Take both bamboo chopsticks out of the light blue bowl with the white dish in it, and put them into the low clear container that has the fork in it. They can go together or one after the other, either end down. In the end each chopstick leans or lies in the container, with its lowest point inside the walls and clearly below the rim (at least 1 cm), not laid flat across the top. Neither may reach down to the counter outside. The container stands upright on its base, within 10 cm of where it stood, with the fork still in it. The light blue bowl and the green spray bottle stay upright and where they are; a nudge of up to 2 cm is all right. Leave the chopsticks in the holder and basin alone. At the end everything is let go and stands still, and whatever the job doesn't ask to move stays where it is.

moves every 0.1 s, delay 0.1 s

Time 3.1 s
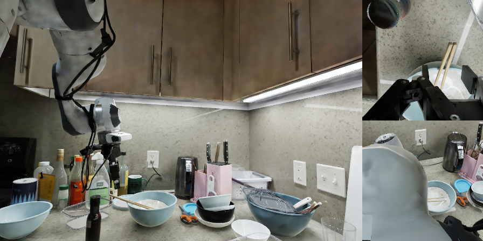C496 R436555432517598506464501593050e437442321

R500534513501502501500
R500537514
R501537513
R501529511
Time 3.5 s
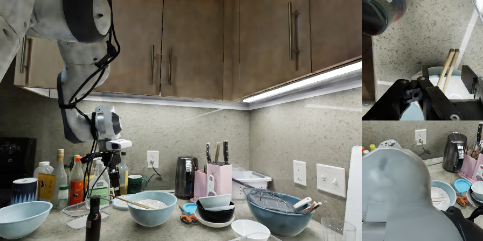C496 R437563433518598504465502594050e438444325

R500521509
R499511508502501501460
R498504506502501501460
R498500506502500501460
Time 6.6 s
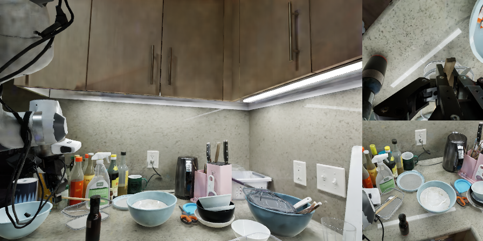C496 R391562411502598522415490552011e425436305

R497499501500496500490
R498498501500497500490
R498498500500497499490
R498498500
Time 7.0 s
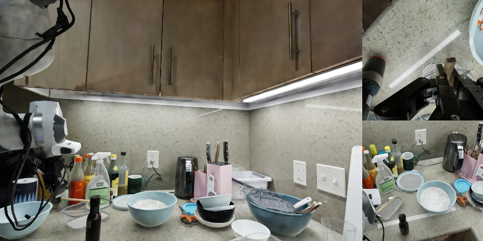C496 R391562411502597522414490550011e425436306

R498499500
hold
hold
R501499501
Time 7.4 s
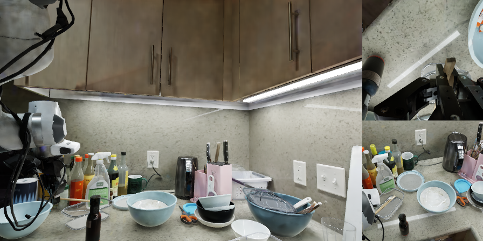C496 R390562411501597522413490549011e425436306

R501499501
R502499501
R502499501
R501499501
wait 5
R502506502
R503513505500502500490
R503524508500504500490
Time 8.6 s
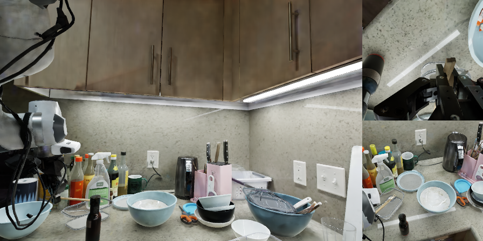C496 R390562412502597523413491548011e425436307

R501533510500505501490
R498537510500505502490
R496538509500505503490
R494532508500504504490
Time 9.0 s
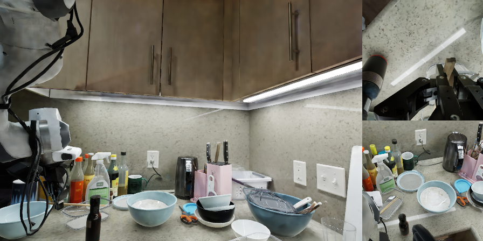C496 R393569413505597522414493550011e427438312

R492525506500503504490
R492516505501502503490
R492509504501502503490
R493505503502502502490
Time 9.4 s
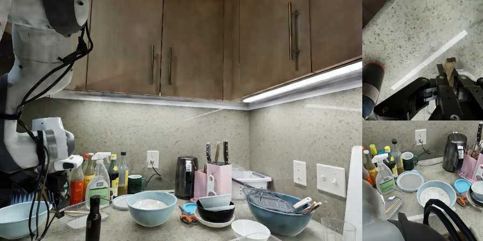C496 R393576414504598521414493551011e429440319

R493503502501502502490
R493503502501502502528
R494503502501502502528
R495504501501502502526
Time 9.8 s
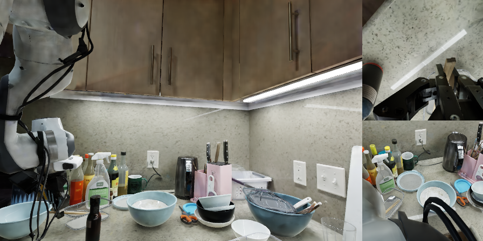C496 R392576414504598522415492552016e429441319

R496504501501501502517
R498503500500501501508
hold
hold
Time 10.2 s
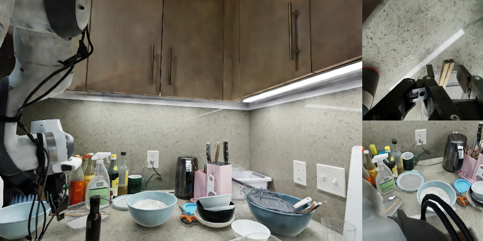C496 R391577414503597522416490553038e429441320

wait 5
R501490498
R500482496
R500466493
R501453489
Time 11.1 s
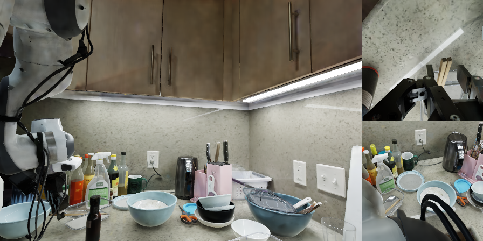C496 R390575415501597523417489554038e428440318

R504444486499498498525
R506440484499498497525
R508447483499498497540
R508456483499498498539
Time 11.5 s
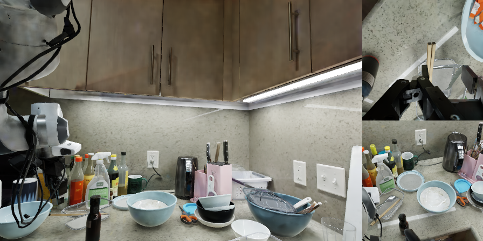C496 R389561415501597523417488554055e426437309

R508473485499498498530
R507488486498498499521
R506498486497498499512
R505502487497498499500
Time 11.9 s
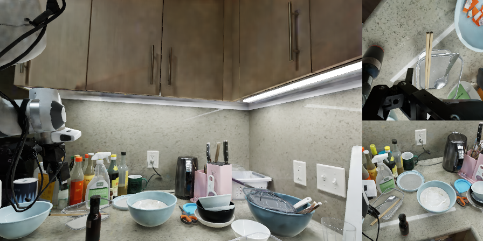C496 R390552414503597525417488554089e424434300

R504502489497498499500
R504501490498498499500
R503500491
R503499494
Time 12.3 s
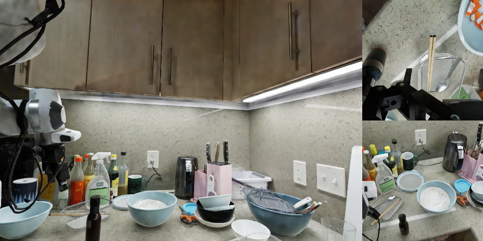C496 R390552412503597523416490553089e424434300

R503498496
R502499499
hold
hold
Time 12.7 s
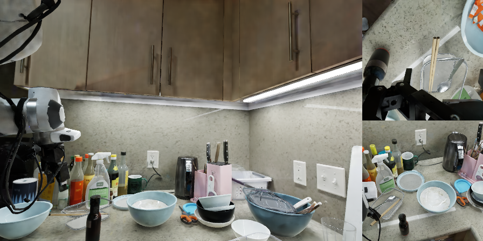C496 R391552411503597523415491553089e423434298

hold
hold
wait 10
R499499502
R499499502
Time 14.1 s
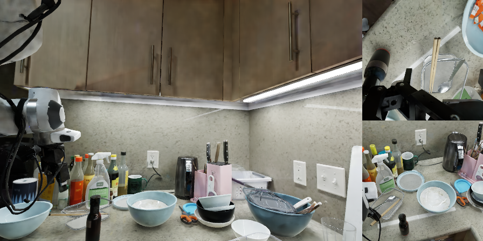C496 R391552411503597522416491553089e423434298

R499499502
R499499502
hold
hold
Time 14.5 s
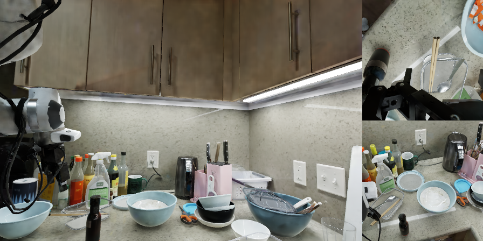C496 R391552411503597523416490553089e423434298

hold
hold
hold
hold
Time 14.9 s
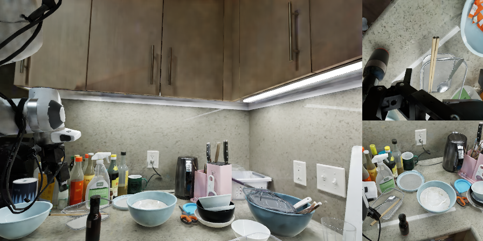C496 R391552411503597523416490553089e423434298

hold
hold
hold
hold
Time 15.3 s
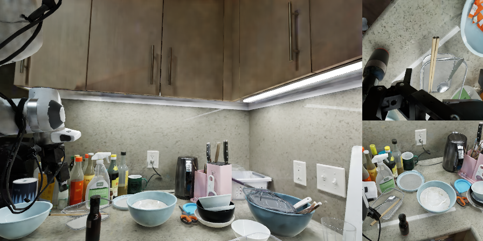C496 R391552411503597523416490553089e423434298

done
